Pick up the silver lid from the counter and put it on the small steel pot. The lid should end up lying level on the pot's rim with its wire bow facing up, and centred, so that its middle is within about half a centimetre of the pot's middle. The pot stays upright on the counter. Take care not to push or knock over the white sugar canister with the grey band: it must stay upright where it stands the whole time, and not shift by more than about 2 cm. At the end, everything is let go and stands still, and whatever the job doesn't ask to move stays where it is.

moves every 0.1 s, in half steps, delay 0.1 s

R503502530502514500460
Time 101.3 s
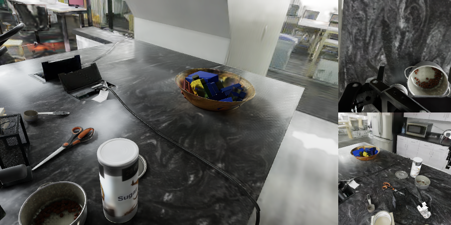C532 R450563288517598491409519537090e382486189

R503504560504526500460
R505504568504530500460
R506504590504536502468
R511504601504540504477
R511504593504536504487
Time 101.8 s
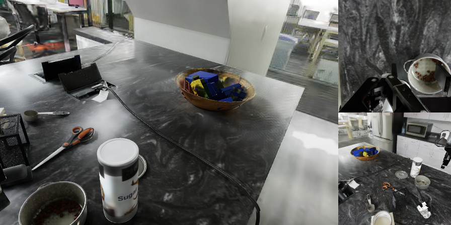C532 R450564296517598491415519549054e385484195

R515506599506540504500
R517508603506544504500
R516504591506538502500
R515506597506540502500
R515510603506542502500
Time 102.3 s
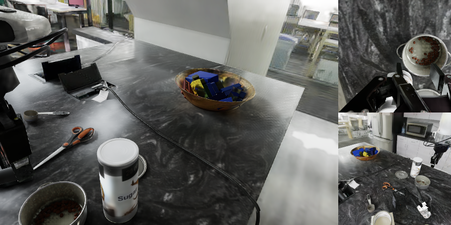C532 R452566310513599490428517568045e392479210

R514508591506538504500
R515512597506540504500
R519516601508542504500
R518512591508538504500
R519518595508540504500
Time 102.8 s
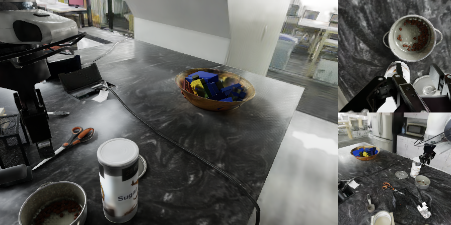C532 R454568324511599490445514582045e399478223

R521520599508542504500
R520518589506538504500
R523524593506540504500
R527528595506542504500
R526526585506536502500
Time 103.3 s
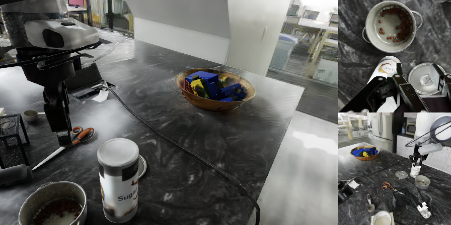C532 R456572338507599491465511593045e407479235

R532532586506538502500
R536538588508542502500
R534534576506538500500
R540542574506538500500
R547550570506542500500
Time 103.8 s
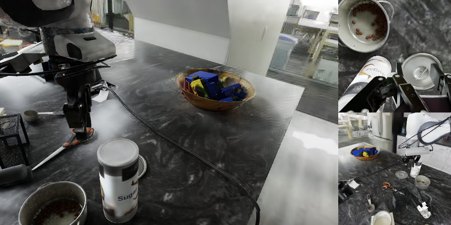C532 R460579350504600493487508599045e415483246

R545544560506536500500
R553552553506538500500
R560560549506542500500
R552550541506536498500
R552556533506538500500
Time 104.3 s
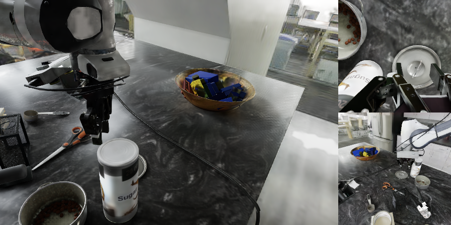C532 R467589358501600495509505599045e421488255

R551556527506538500500
R549554520506536500500
R537536518504526500500
R531530514504524500500
R525524511506522500500
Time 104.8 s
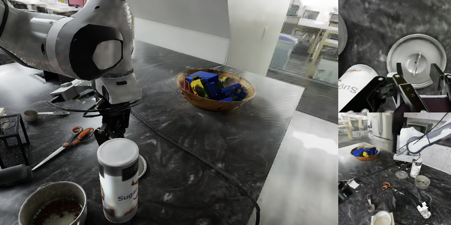C532 R475600360501600496528503596045e426492260

R524522509506522500500
R522520507506518500500
R518520505504516502500
R516518505504516502500
R514516505506516502500
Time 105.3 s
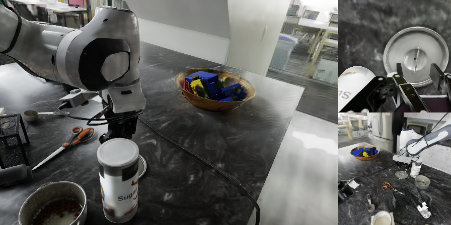C532 R478604360501600497536502593045e428494261

R514516507506516502500
R512514505506514502500
R508510504504510502500
R506506504504508502500
R502502506504506502500
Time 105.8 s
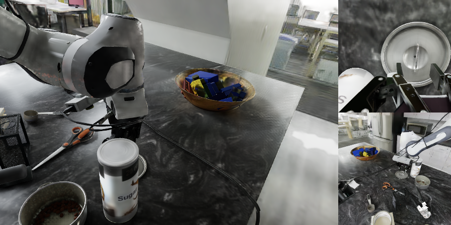C532 R480607359501600498541502591045e429495262

R502500506504506502500
R502500506504506502500
R502500506504506502500
R502500506504504500500
R502500504
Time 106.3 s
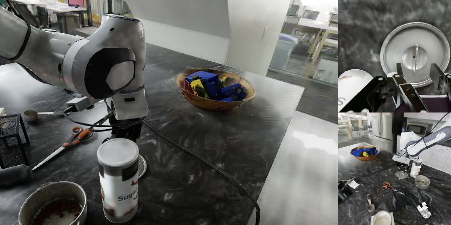C532 R481607360500600499543501590045e429495262

hold
hold
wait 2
R498512500
R498520502
R498524502
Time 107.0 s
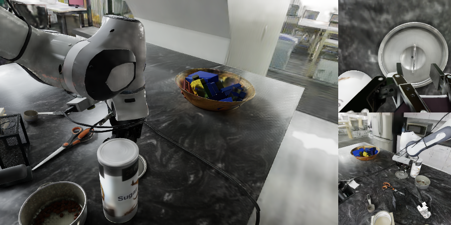C532 R481607360500600500544500590045e429495262

R498526504
R498524504
R496520504
R496518504
R496514504
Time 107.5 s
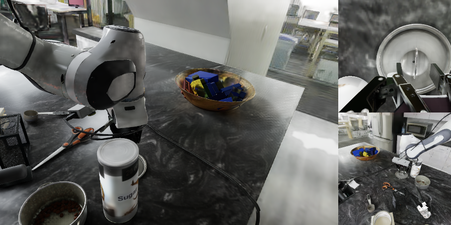C532 R480612361500600500544500590045e430496264

R498510504
R498508504
R498506502
R498504502
R498502502498500500460
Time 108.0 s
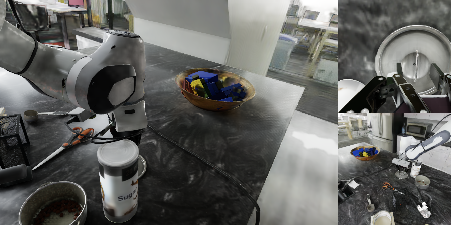C532 R480614361499600500544500590045e431497264

R498500502498500500460
R498500502498500498460
R498500502498500498467
R498498502498498498477
R500498502498498498486
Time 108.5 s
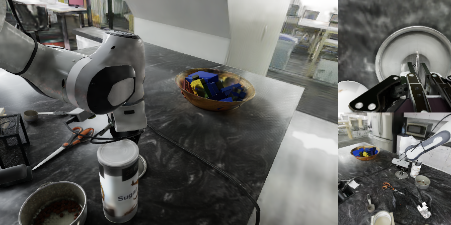C532 R480614361499600500544500590009e431497264

hold
R506498498
R506498498
R506498498
R504500498
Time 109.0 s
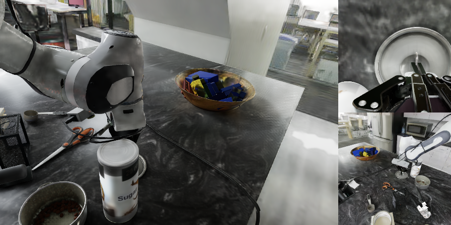C532 R480614361500600500543500590004e430497265

hold
hold
hold
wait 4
R480462503
R460422506
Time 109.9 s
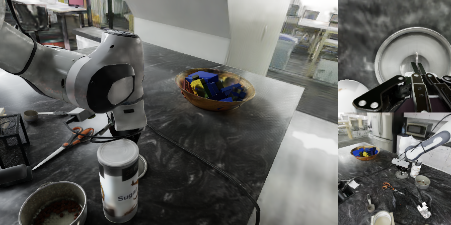C532 R480614361500600499543500590004e430497264

R432392501
R410374492
R399390473
R396414459
R401442445
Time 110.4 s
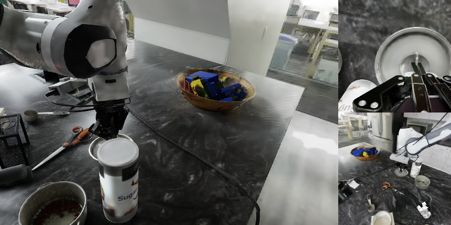C532 R470598363502600498543501590004e424492260

R405464429
R408474417504502504497
R412478412504502504497
R427482400506502504497
R441484393506502502497
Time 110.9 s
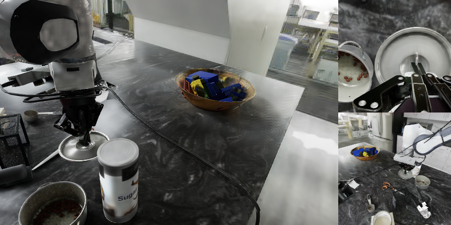C532 R455592354501600497543502590004e416485250

R453490392508502502497
R467500388508502502497
R481508387510500502497
R491514391510498500497
R496512416510498500497
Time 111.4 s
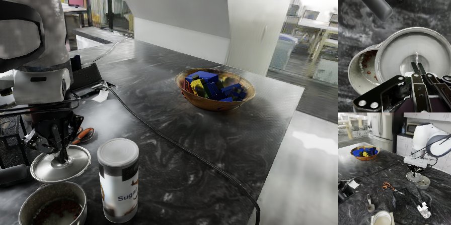C532 R449591337500600495545504589004e409480238

R499514430510496500497
R501516444512496503497
R504520450512496503497
R506518454510496502497
R504516460510496502497
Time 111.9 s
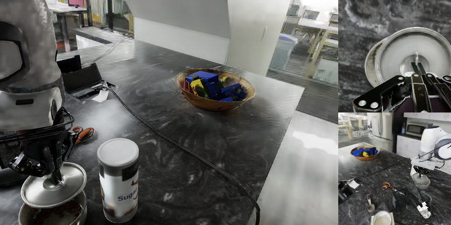C532 R451594327500600495546504589004e405478231

R502512468510496500497
R501510472510494500497
R501508472510494500497
R503508472510494500497
R503506474510496500497
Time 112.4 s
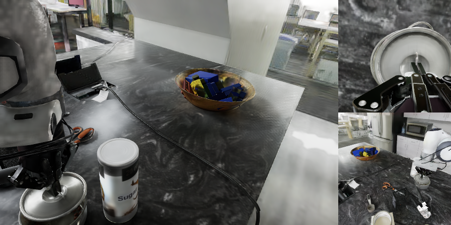C532 R452597323500600496545504589004e405478229

R501504478510496500497
R499502484510496500497
R499500486510496500497
R499500488510496500497
R498498490510496500497
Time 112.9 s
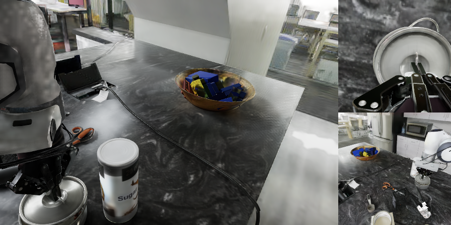C532 R452598321500600496545504589004e404478228

R498498490510496500497
R496498490508496500497
R496498490
R494498496
R496500500
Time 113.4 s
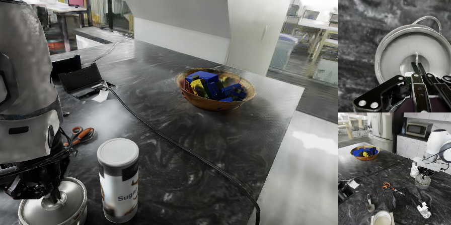C532 R452598320500600500544500590004e403478225

R498502504
R500502504
R502502504
R502502504
R502502504
R502502504
R502502504
R502502504
R502502504
R502502504
R502502504
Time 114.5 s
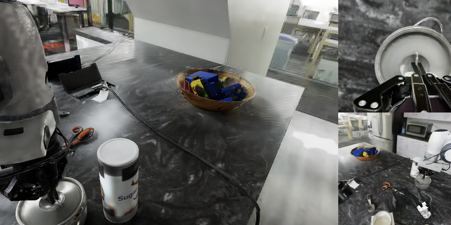C532 R452597319500600500544499590004e402478224

R502500504
hold
hold
hold
hold
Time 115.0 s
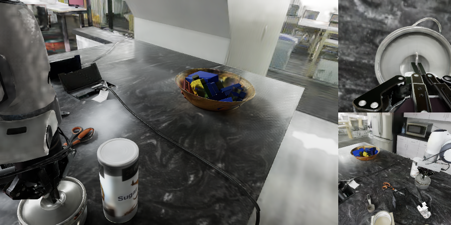C532 R452598320500600500544500590004e402478225

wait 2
R498506498
R498512498
R498518498
R498522498
R500520498
R500514498
R500510498
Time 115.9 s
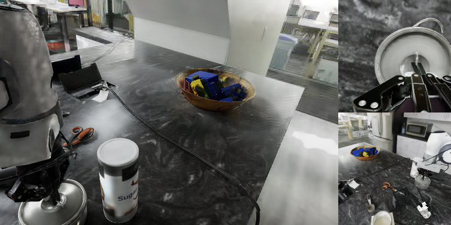C532 R452600320500600500544501590004e403478227

R500506498
R500504498
R500504498
R498504496
R498504496
R498502496
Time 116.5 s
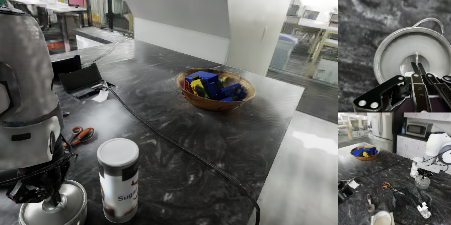C532 R452601320500600500544500590004e403478227

hold
hold
R498500496
R498500496
R498500496
R498500496
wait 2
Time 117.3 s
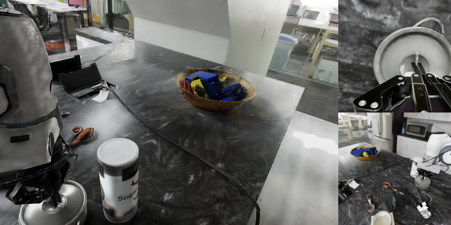C532 R452601320500600501544499590004e403478227

hold
hold
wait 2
R500500500498500500540
R500500500498500500540
R502502500498500500539
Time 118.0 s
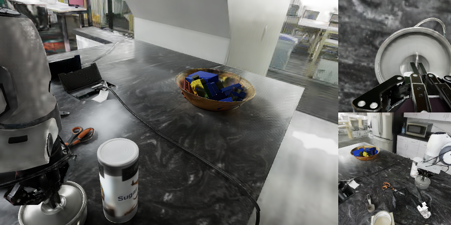C532 R452601320500600501544499590011e403478226

R502502500498500500530
R502488500498500500539
R504474502498500500530
R502438502500500500540
R502402502498500502539
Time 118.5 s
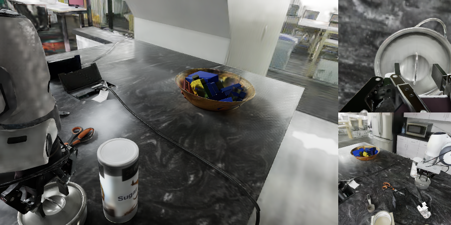C532 R452601319500600500544500590055e402478226

R502368502500500502530
R502348502500500502522
R502382500500500502513
R500424500
R500466500
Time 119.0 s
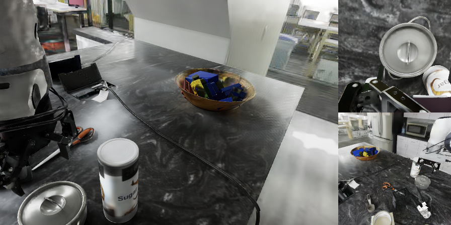C532 R452581320502600500544499590091e398478219

R500488500
R502494502
R502494502
R502494504
R502494508
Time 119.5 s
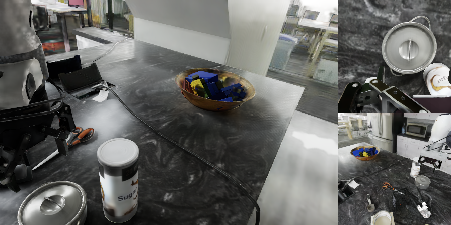C532 R452579319501600500544500590091e397478217

R500498508
R498500508
R498502504
hold
hold
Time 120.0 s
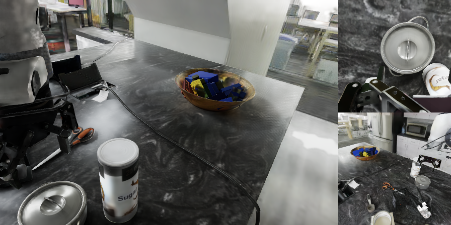C532 R452578320500600499545501589091e398478218

hold
hold
hold
hold
hold
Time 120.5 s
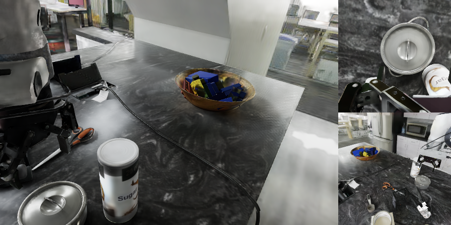C532 R452578320500600499544501590090e398478218

hold
hold
hold
hold
hold
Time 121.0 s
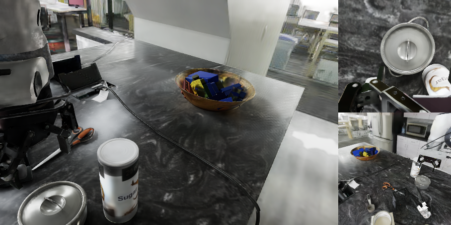C532 R452578320500600499544501590090e398478218

hold
hold
hold
hold
hold
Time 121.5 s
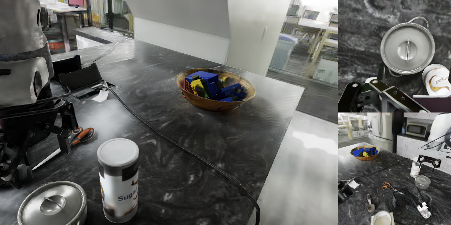C532 R452578320500600499544501590090e398478218

done
